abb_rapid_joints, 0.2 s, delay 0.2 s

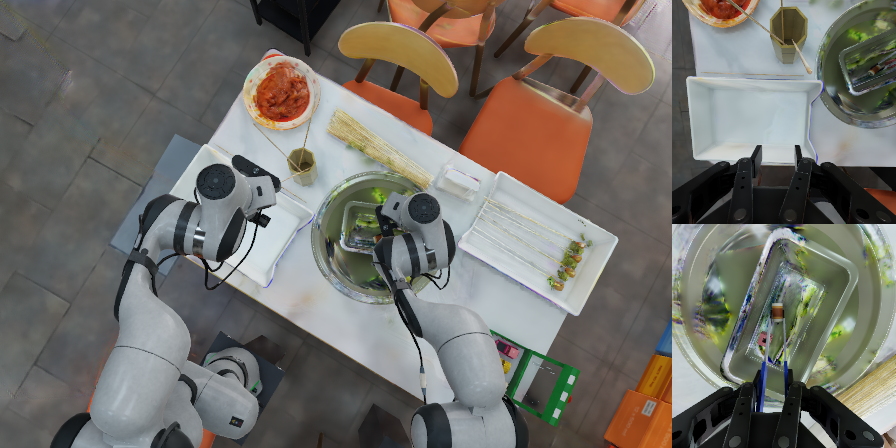R joints 11 43 23 -89 -24 128 -94, 616 66 81, 4 -3 -100, 68 73 1, 35. L joints 6 -21 14 -140 6 119 15, 400 431 279, -1 0 -100, 0 -100 0, 45. Camera 352 144 1475, 12 8 -99, 52 -85 0
T_ROB_R: MoveAbsJ [11.1,42.7,23.0,-89.3,-23.8,128.1,-93.5], vmax, fine, tool0;
T_ROB_R: g_MoveTo 34.5;
T_ROB_L: MoveAbsJ [5.7,-20.9,13.6,-139.9,6.4,118.5,15.2], vmax, fine, tool0;
T_ROB_L: g_MoveTo 45.4;

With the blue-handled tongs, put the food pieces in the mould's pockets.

T_ROB_R: MoveAbsJ [10.8,41.7,23.7,-88.8,-23.0,126.3,-94.2], vmax, fine, tool0;
T_ROB_R: g_MoveTo 31.9;
